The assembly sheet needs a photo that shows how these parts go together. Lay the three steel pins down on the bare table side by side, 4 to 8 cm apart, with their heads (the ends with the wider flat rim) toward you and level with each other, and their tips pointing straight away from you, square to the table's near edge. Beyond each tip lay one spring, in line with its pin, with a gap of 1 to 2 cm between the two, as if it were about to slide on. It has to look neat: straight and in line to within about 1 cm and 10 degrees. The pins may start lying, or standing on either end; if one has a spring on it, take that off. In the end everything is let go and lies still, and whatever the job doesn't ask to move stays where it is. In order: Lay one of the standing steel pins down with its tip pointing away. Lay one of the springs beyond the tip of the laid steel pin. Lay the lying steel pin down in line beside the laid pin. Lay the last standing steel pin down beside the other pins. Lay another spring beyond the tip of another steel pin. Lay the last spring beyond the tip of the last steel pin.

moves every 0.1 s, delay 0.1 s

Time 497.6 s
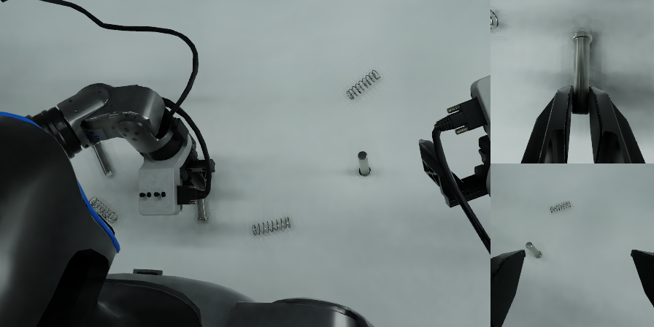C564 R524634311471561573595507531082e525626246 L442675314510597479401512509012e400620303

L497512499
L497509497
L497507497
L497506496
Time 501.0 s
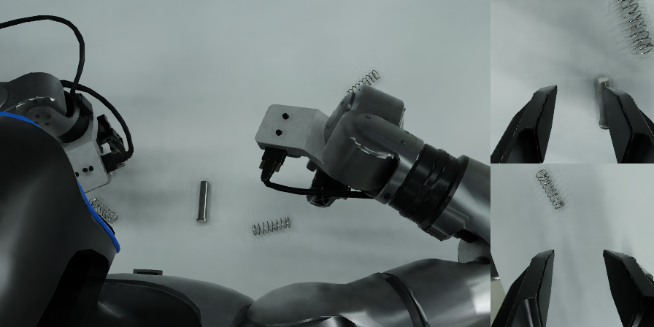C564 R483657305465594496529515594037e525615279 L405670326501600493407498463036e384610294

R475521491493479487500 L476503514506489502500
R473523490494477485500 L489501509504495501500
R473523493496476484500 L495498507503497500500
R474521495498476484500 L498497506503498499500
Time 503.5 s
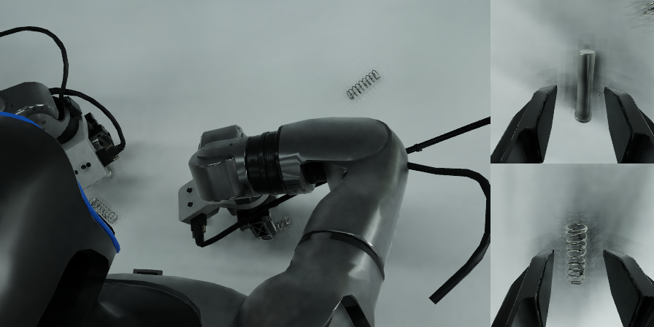C564 R465677300503598480486521597037e499619299 L400678331500600501411500455036e385614294

R501504497499500500486 L500505496498501500484
R501502498499500500468 L500503495498501500470
R501501498499500499475 L500502496498501500478
R501501498499500499486 L500502496498501500489
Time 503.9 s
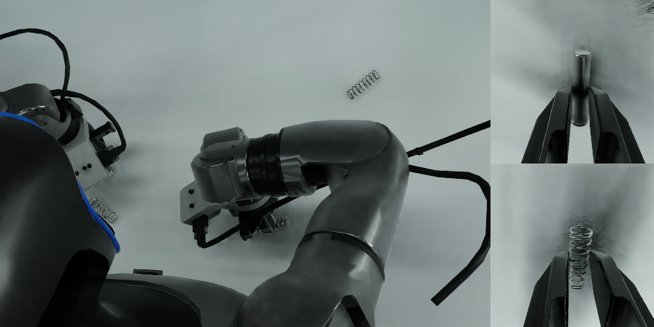C564 R465678300503598479486521597015e499619298 L400678331500600500411500455011e385614294

R501501498499500499486 L500502496498501500490
R500494499500498500486 L500502497499501500490
R499487501500495501490 L501502497
R492483508502483503490 L500502497
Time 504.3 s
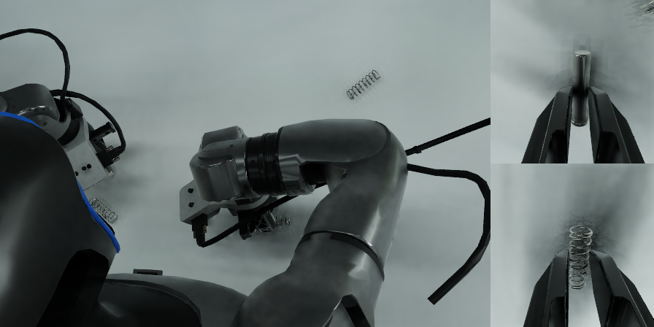C564 R465676301503598480484520597015e498617299 L400678331500600500411500455011e385614294

R485484514503474505490 L499502497
R482489517504469506490 L500502498
R483494519504470505490 L500502498
R483497519504471505490 L500502498
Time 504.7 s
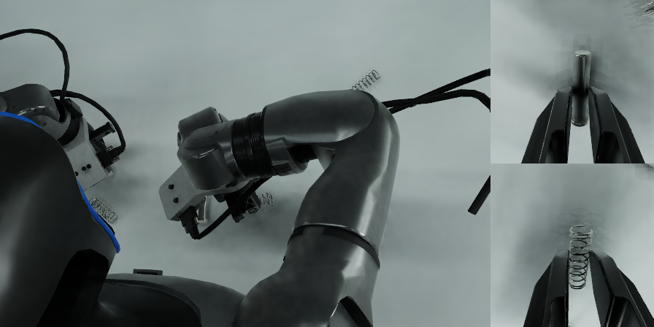C564 R460671307502599486453513587015e496611302 L400678331500600500411500455012e385614294

R483498519504472505490 L500502498
R483499519504473505490 L500502498
R483500520504474505490 L500502498
R484501520504475504490 L500502498
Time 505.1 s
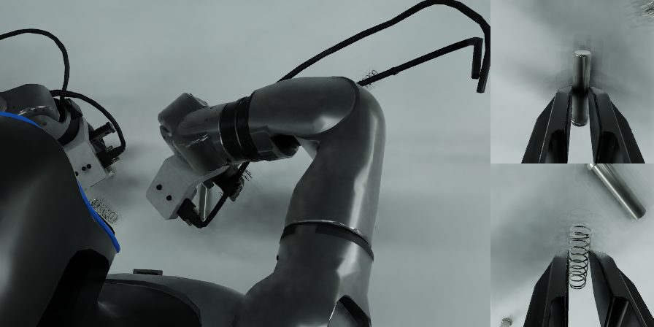C564 R453670314499600492427505568014e493608304 L400678331500600500411500455012e385614294

R486501520504476504490 L500502498
R486502519504476504490 L500502498
R487503518504477504490 L500502498
R487504518504478504490 L500502498
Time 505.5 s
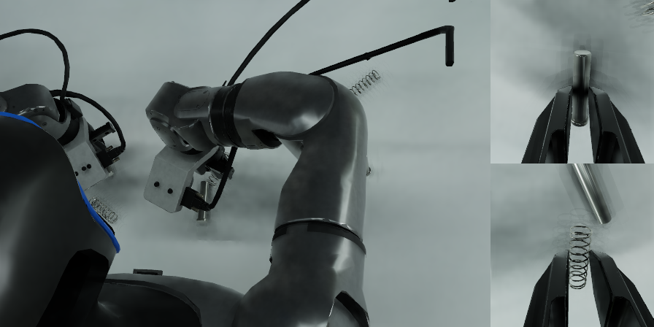C564 R448671320496600495410499544014e489608304 L400678331500600500411500455011e385614294

R488504518504479504490 L500502498
R489505517504480504490 L500502498
R490506517504481504490 L501502498
R493507514503484503490 L501502498
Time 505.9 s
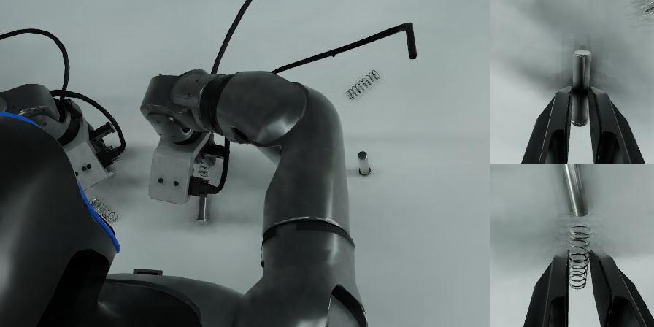C564 R443673325492600498402492520014e483609303 L400678331500600500411500455011e385614294

R496508512503487502490 L501502498
R500508508502493501490 L500502498
R502508505 L500502498
R504506503 L500502498
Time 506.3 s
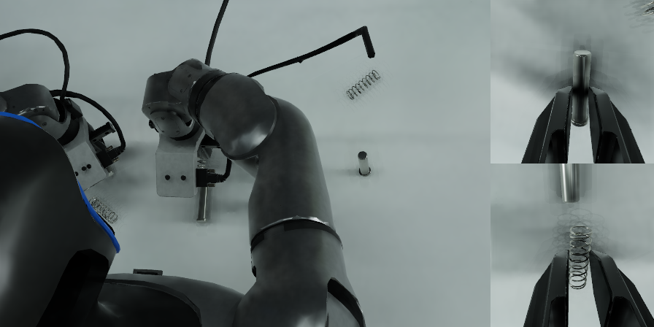C564 R442676327490599500401490508014e478611302 L400678331500600500411500455011e385614294

R503504501 L500502498
R503502501 L500502498
R502502500 L500502498
R502502500 L501501498
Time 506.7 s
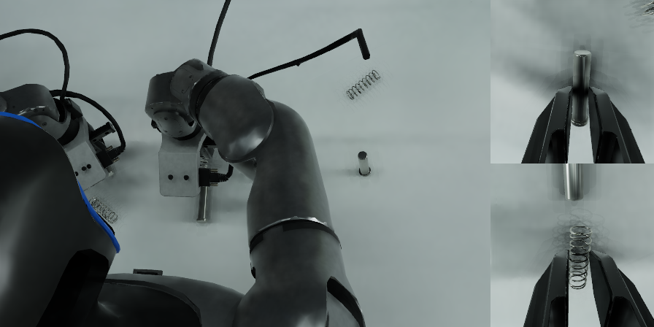C564 R442676328490599500401490508014e478611302 L400678331500600500411500455011e385614294

R502502500 L501502497
R502501500 L501502498
L500502498
L500502498
L500502498
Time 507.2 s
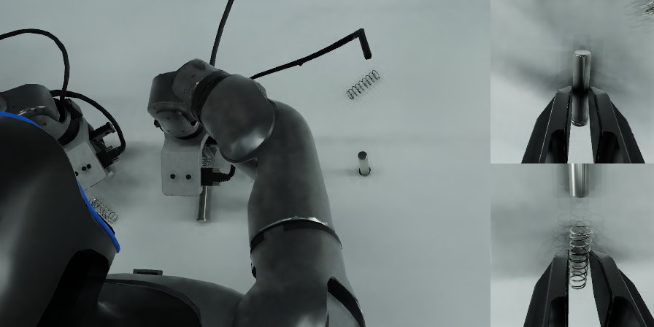C564 R443677328490600501401490509014e478611302 L400678331500600500411500455012e385614294

L500502498
R501500498 L501496497499498499490
R502501496 L501490497499496498490
R501502496 L507485494499483492490
R500503497 L513483495501471486490
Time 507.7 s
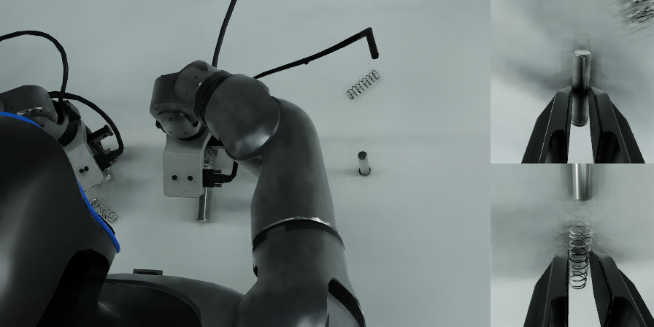C564 R443677327490599500401490509014e479611302 L400677328501600497413500451011e383613292

R499502499500500500523 L517483495502464482490
R499501500500500500523 L520484497502463481490
R499500500500500500519 L521485498503462481490
L521486497503462481490
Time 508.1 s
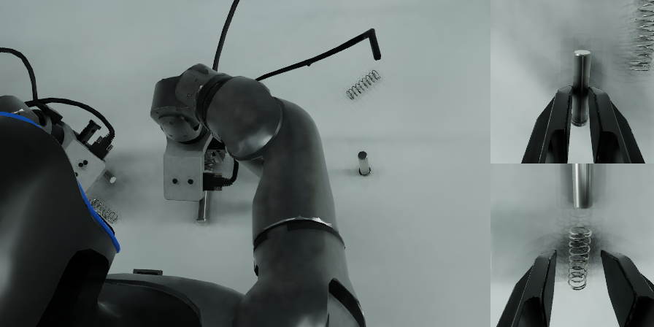C564 R443678327490599500401490509036e480611302 L404674324520598501443512419012e379609285

R500497500 L520487496502460481490
R500494500 L520488496502459480490
R501486500 L519489496502460481490
R501478499502500500500 L518489496502462482490
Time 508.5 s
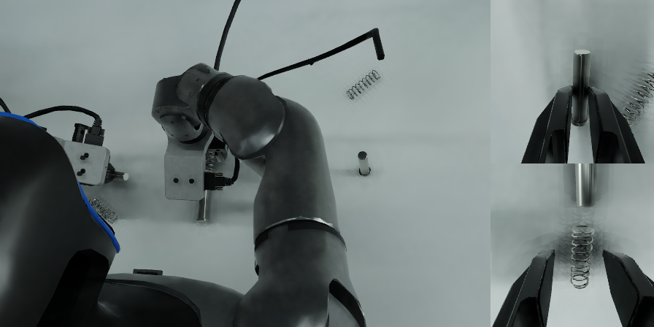C564 R444676327490600500401490509037e482610303 L409671320536592515489520403012e375605279

R506479498504500500500 L517491496502464483490
R510485495505500500500 L515492495501466484490
R513489493506499500500 L514493494501467484490
R516489495508499499500 L513494494501468485490
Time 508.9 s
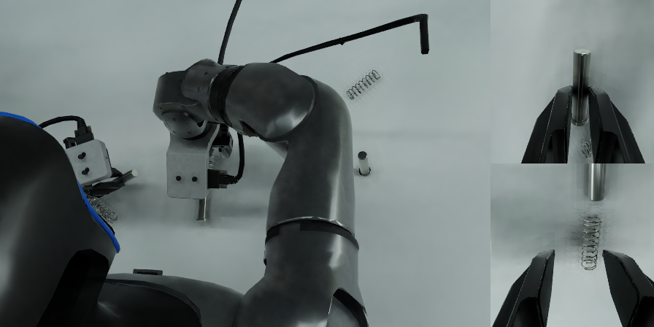C564 R448671326491599504401491511037e489606304 L414669318543584532533518407012e374601275

R519488494509499498500 L513495493501468484490
R522488494509499498500 L513496492500468484490
R525487493510499498500 L513497492500467484490
R527486493511498498500 L513497492500466484490e498515492
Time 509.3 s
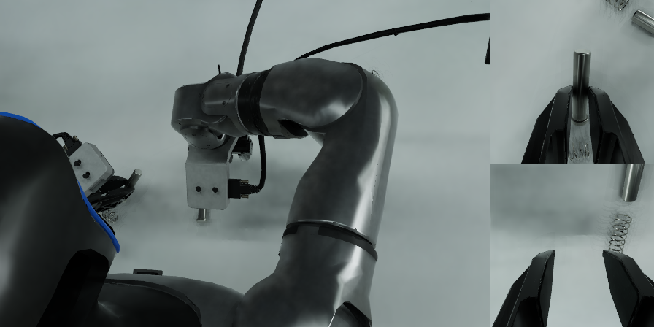C564 R457668323494599513401493511037e500603303 L418669315541577549568510427012e374602273

R529485491512498498500 L513499491499466483490e498523490
R532485491513498498500e535494485 L513495496502466484490
R537485490514499498500e538495480 L514491502505465484490
R540484489515498498500 L513497495502465483490
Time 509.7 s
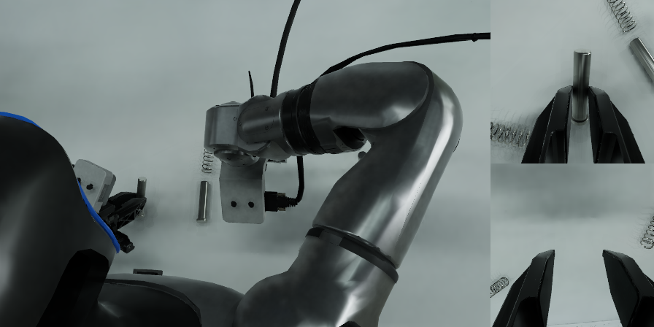C564 R471664320499596526401496511037e512599297 L422669312532570564592493462012e374611269

R541484489516498498500 L509504493501471486490
R543487486516497497500 L506508495501478490490
R539491486515497497500 L502511501501488496490
R535493488515497498500 L501514505501495499490
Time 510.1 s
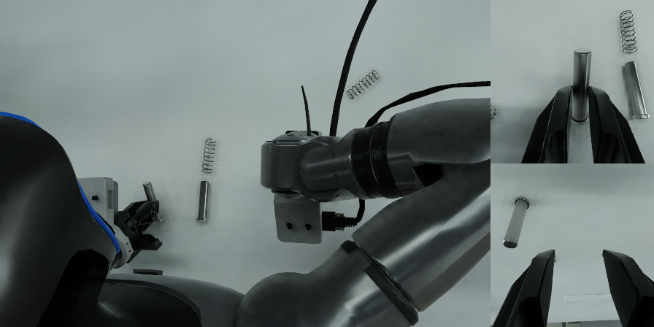C564 R490659315504589545401499511037e525596284 L425673311520567572597479492012e377624265

R526498490512497498500 L502513508
R522501492511497499500 L504514507
R512502494507497500500 L503512502
R508502496505498500500 L502510498498502502490
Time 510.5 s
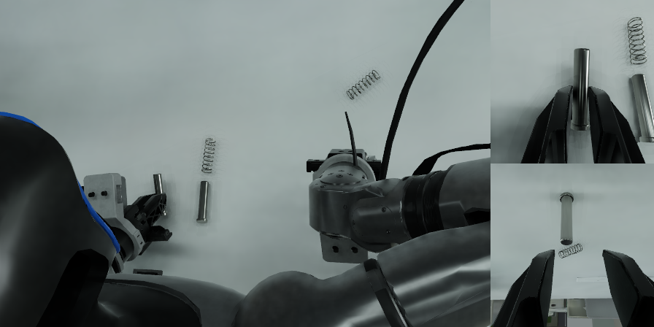C564 R498660313506584554401501510037e530595276 L426676314520564574597478493012e378627265

R500501498503498500500 L501507496498502502490
R499501498 L500506495498502502490
L500505494498501501490
R499500498 L500505494497501501490
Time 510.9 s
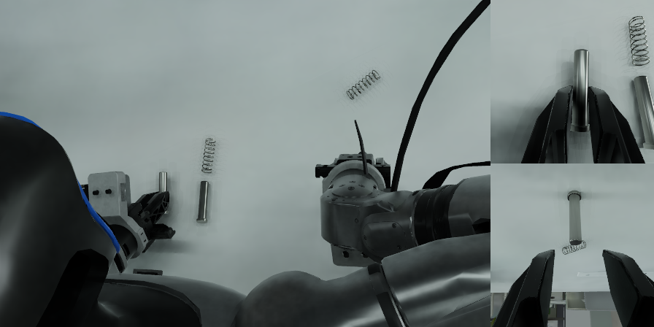C564 R498660313505582557400500509037e530595275 L426676315521564574597478492011e379628265

R499500497 L500504494497501502490
R499501497 L500504494497501502490
R499501498 L500504494
L500504494
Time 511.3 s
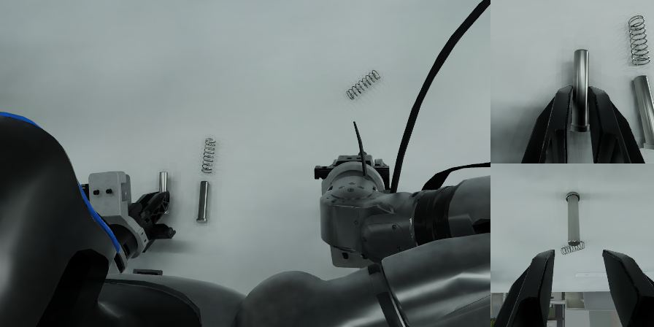C564 R498660312505582557400500509037e530595274 L426676315521565574597479492011e379628265

L500504494
L500504494
L500503495
L500502497
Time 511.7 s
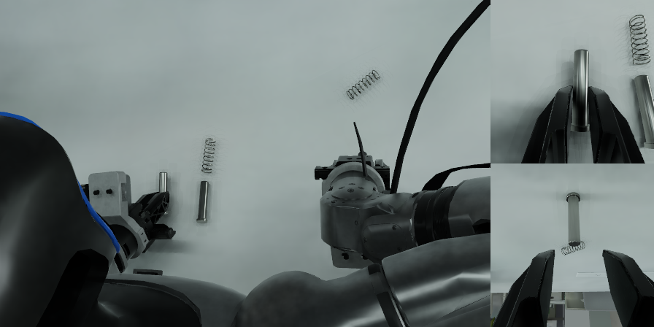C564 R498660312505582557400500509037e530595275 L426676315520565573597479492011e379628265

L500502497
R501510505 L500499495
R503520511 L499496493
R504524516 L499496492
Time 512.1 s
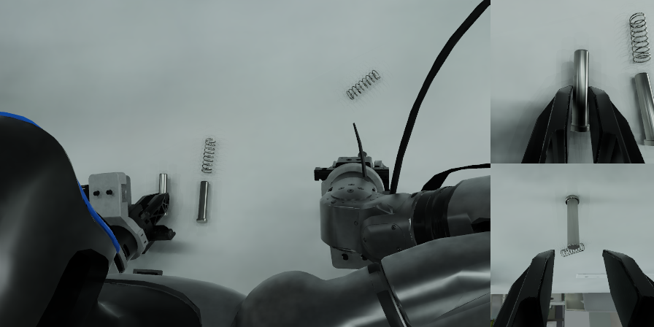C564 R497663313504583556400500508037e530597276 L426677313520567572598480492011e379628265

R505521517 L500497494
R504515513 L501503499
R505511510 L501508503503501499490
R504505506500501500483 L501508503
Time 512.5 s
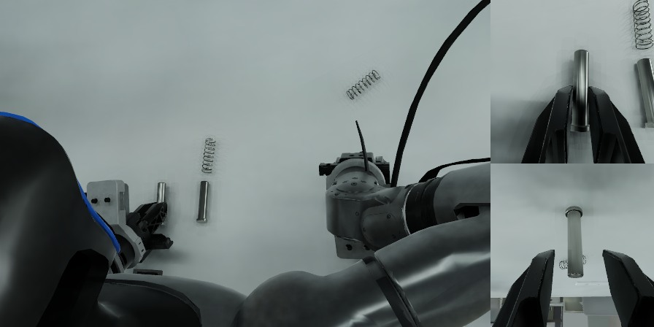C564 R498669317505582557400500508037e528601279 L426678311520567572598479493012e378628264

R502501504500501500483 L500504502
R501499502500501500470 L500501500500501500526
R501498501500501500479 L500500500500500501526
R501498502500500500490 L499500500500500501521
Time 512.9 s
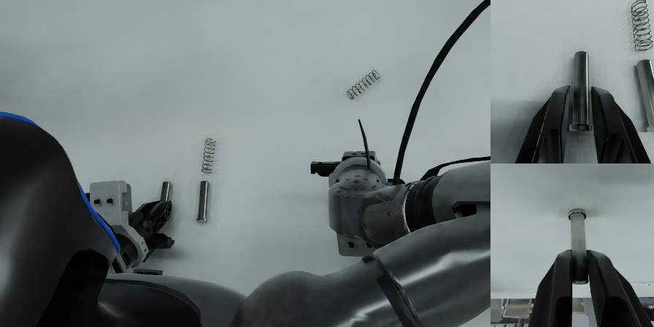C564 R498670317505583556400500508011e528601280 L427678312523565573597477490032e379628264

R500498502500500500490 L495501500500499502505
R500492502500500500490 L495493500
R499486502 L496485500
R487486499493500501490 L496481500499510505500
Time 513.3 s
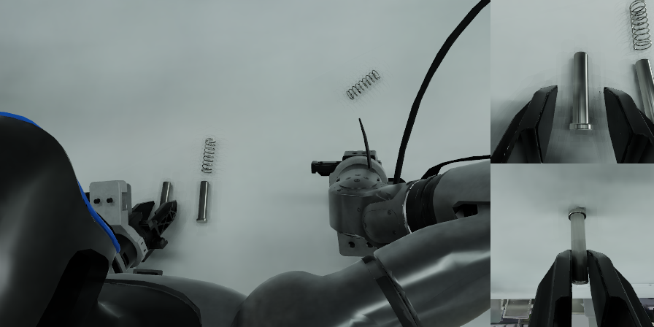C564 R498667318505583555400501508011e528600281 L425677310519569570598482490036e377624266

R477491495487500501490 L497476504500521508500
R469495492482500502490 L493480505499531513500
R468497489480501502490 L494484503498536514500
R466498490480501501490 L493489502497538515500
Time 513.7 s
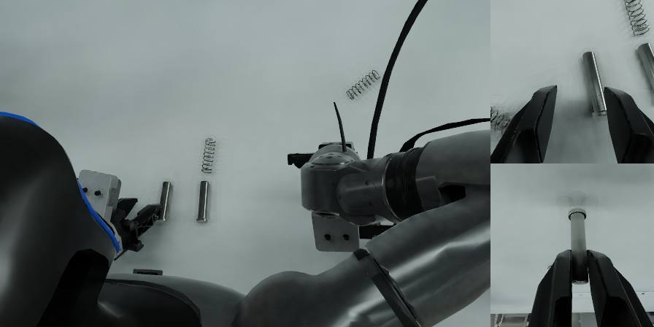C564 R489665315502591541400500507011e524598286 L421672310528574561592497461036e374613270

R466498491480502501490 L492491502497538515500
R464498491480502501490e476507523 L492493502497537514500
R462497491479502501490e473508522 L489493504499536515500
R458498492478502502490 L488493505500535515500
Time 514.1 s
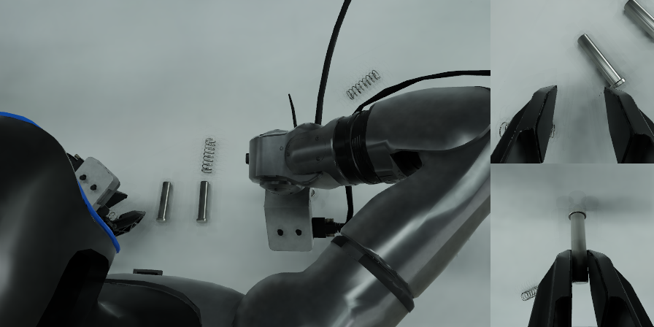C564 R476666311502599517400501507011e516600295 L417671309537584540566507425036e374601273

R457499492476502502490 L487494506500535516500
R459500494478503502490 L487494506500534515500
R462501495479503502490 L487494507501533515500
R471504497484503502490 L487494507501532515500
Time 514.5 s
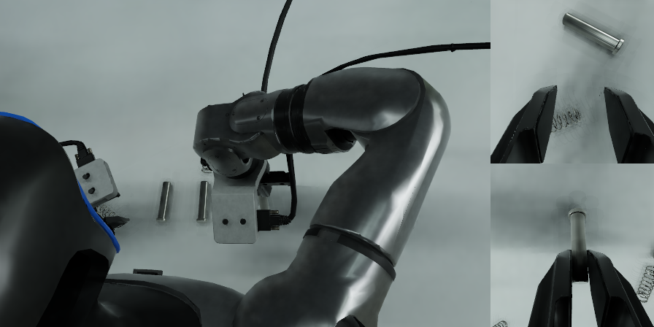C564 R462668307501599489400502507011e504604301 L413670308535591521530511405036e374599274

R477506499487502503490 L486495508502532515500
R487510503493502502490 L486495509501533515500
R492512506497502502490 L486495509501534515500
R497513511 L486496508501536516500
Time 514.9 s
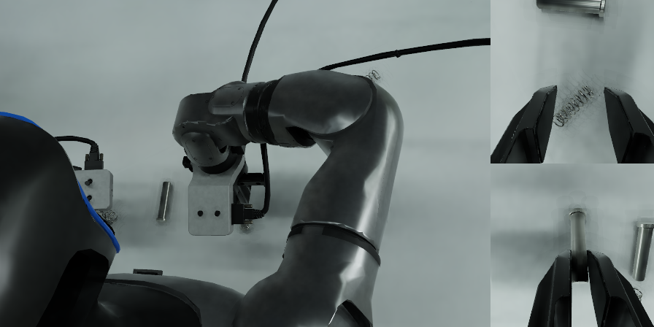C564 R457671307500598478400501507011e497608303 L409670308525597508491511401036e374601275

R498514514 L484498506500537518500
R498516513 L485499506500536517500
R498514509 L486499506500534517500
R498510507 L488499505500526513500
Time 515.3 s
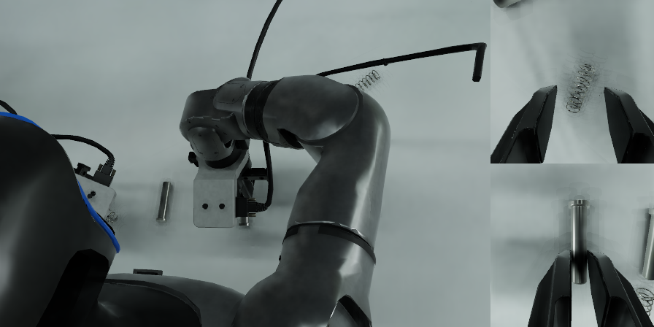C564 R458677310499598478400501508011e494611303 L404671308506600498448502415036e375604277

R498507505 L492499505501519509500e501509502
R498504504 L494498505501511505500e500506500
R498502503 L498495509503506502500
R498500503 L499492512504503501500
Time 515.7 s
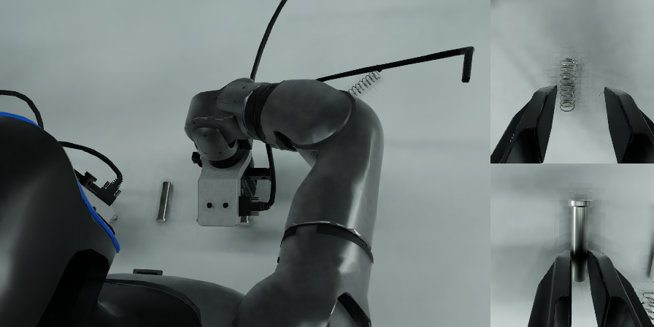C564 R458678311499597478400501508011e494612302 L402672307501600496439497421036e375606277

R498500503 L500494510504502501500
R498500503 L500494509504502501500
R498500503 L500494509504502501500
R498500503 L500495506
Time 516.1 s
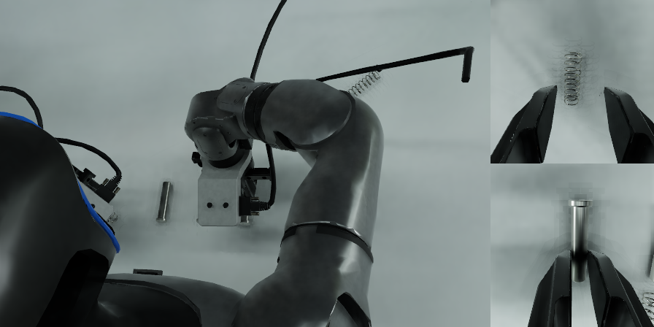C564 R458678311499597478400501508011e494612302 L402671309500600498438498421036e375606277

R498500503 L500497504
R498500503 L500499502
R498500503
R498500503
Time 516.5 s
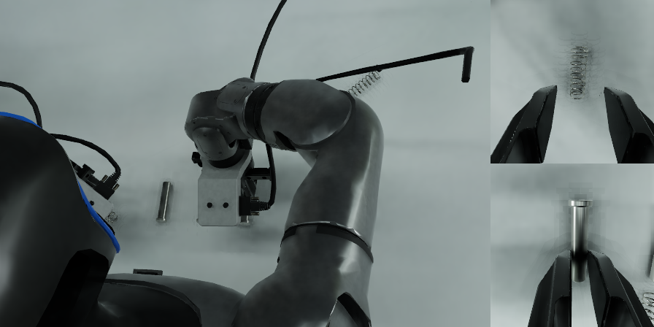C564 R458678311499597478400501508011e494612302 L402671310500600499437499422036e375607278

R498500503
R498501502 L500509501500502499500
R499502501 L500518501500504500500
R499501501500501501526 L499523500499504500500
R500501501501501501526 L498523498499503501500
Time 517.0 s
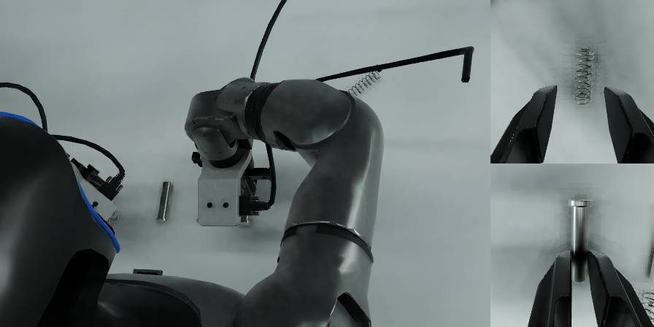C564 R458678311499598478400501508024e494612302 L403676311501600500434500425036e375609278

R500500501500501500520 L497517497
R498498501 L497513497
R497491501 L498507497499500501487
R497485501 L499504497499500500487
